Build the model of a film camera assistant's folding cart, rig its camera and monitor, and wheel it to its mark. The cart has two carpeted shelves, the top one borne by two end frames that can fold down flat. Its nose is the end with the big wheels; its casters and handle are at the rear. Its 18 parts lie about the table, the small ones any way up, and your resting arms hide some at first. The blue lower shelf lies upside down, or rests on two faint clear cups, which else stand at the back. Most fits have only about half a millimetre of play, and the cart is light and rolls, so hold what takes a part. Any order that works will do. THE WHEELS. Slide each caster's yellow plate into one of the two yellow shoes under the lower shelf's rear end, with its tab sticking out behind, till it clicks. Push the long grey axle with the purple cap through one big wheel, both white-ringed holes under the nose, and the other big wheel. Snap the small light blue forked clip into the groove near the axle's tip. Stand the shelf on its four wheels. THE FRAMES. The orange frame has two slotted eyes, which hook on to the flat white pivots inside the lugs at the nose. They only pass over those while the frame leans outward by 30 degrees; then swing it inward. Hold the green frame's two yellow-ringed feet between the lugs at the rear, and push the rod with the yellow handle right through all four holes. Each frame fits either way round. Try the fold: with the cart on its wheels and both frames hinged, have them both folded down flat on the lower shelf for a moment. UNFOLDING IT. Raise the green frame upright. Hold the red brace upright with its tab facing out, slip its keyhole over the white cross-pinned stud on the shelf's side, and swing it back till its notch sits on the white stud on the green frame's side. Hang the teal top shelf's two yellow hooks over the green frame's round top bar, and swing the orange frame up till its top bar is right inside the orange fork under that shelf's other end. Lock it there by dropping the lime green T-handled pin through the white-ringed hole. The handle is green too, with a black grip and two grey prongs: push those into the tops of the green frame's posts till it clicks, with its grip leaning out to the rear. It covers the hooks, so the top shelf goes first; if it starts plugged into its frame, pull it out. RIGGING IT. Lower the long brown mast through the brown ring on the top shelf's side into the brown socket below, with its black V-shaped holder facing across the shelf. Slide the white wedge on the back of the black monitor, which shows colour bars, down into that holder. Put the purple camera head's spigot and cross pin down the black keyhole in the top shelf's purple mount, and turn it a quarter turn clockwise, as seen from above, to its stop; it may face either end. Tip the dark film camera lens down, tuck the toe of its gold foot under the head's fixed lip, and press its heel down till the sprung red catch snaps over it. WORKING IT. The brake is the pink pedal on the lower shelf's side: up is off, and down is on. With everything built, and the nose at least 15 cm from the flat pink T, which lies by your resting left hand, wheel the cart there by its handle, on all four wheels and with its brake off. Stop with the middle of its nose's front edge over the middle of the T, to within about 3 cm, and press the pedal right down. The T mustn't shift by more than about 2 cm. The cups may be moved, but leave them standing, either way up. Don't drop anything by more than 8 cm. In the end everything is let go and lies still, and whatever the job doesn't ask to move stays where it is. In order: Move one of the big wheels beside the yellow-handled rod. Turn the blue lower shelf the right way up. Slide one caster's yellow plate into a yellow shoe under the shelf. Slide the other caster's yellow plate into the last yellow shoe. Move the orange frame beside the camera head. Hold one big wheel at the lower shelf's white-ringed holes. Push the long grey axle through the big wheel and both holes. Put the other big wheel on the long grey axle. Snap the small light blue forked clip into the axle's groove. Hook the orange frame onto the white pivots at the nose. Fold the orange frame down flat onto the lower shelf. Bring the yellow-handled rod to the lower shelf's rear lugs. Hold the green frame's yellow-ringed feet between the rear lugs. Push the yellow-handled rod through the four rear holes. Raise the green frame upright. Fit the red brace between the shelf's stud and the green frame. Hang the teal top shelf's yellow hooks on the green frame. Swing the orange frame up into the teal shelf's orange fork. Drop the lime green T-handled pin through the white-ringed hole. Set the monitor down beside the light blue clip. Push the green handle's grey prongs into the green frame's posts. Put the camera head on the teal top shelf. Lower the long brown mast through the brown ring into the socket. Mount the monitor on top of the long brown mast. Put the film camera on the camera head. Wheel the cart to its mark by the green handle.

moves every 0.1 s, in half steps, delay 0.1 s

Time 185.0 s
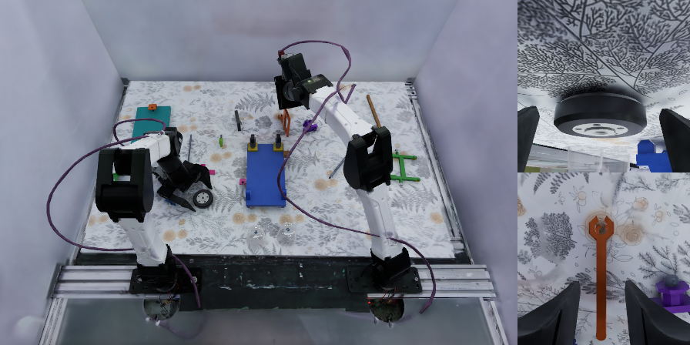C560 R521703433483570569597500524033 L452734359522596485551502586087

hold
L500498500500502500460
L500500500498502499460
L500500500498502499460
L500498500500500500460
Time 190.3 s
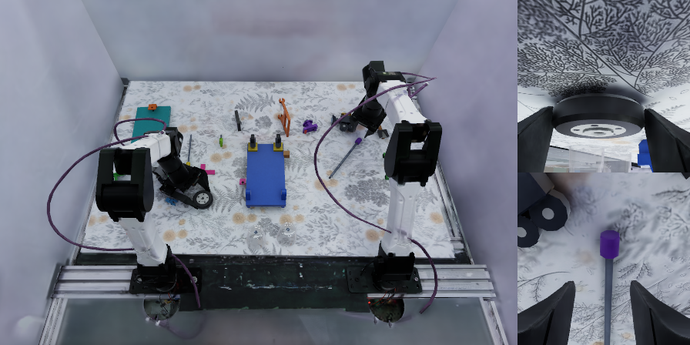C560 R586719414517595525579502438040 L452734359522596484552502586063

R508512491494502498500
R508508491494502498500
R508506491494502498500
R506506492494502498500
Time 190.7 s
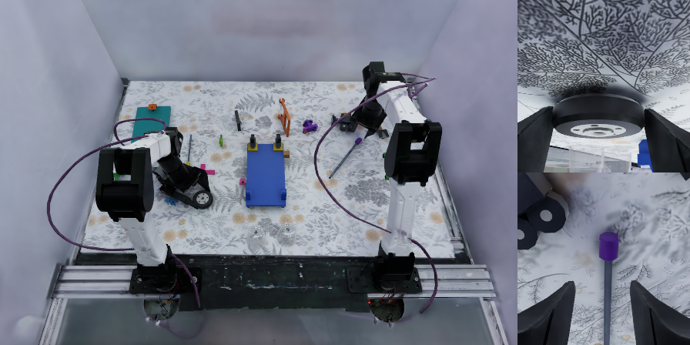C560 R587720414517596524579502438040 L452734359522596484552502586063

R506506492494502498500
R504504491
R502500494
R502496496
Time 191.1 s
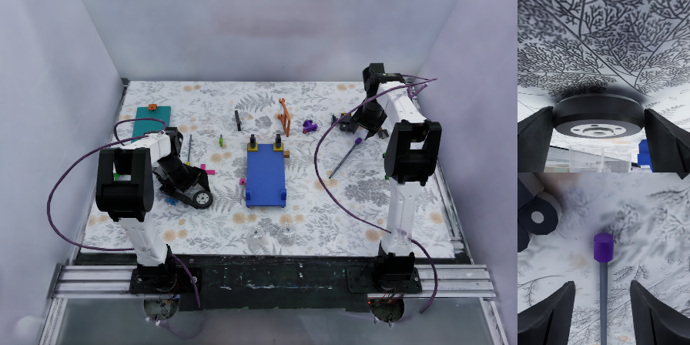C560 R587721413517596522578500438040 L452734359522596484552502586063

R502496501
R499496502
R498496504
R498496504
